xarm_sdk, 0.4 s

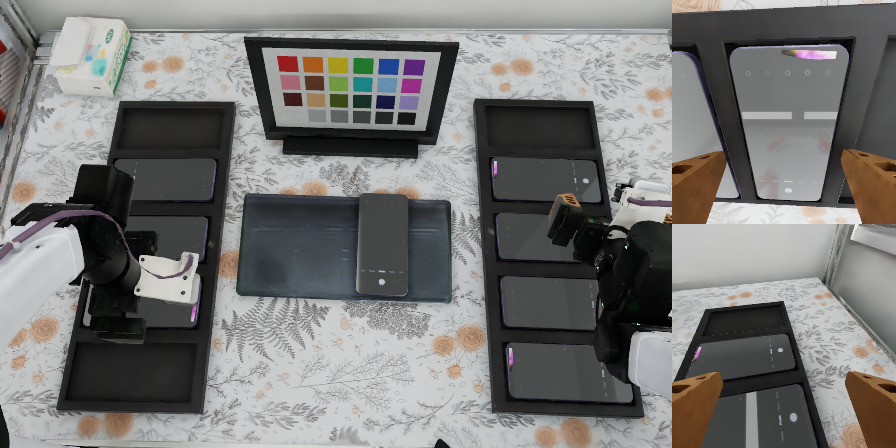R 375 -353 101, 90 -17 -40, -19 -98 -1, 98. L 263 294 45, 5 0 -100, -100 0 -5, 91. Camera -6 -3 863, 42 3 -91, 2 -100 -2
right.set_servo_cartesian([375.4, -352.9, 100.9, -178.8, -66.6, -12.2])
right.set_gripper_position(850)
left.set_servo_cartesian([262.6, 293.7, 44.9, -177.1, -0.2, -90.3])
left.set_gripper_position(792)

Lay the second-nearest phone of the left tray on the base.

right.set_servo_cartesian([375.5, -353.0, 101.2, -178.8, -66.7, -12.2])
left.set_servo_cartesian([262.0, 295.0, 38.0, -178.1, -0.6, -89.6])
left.set_gripper_position(789)
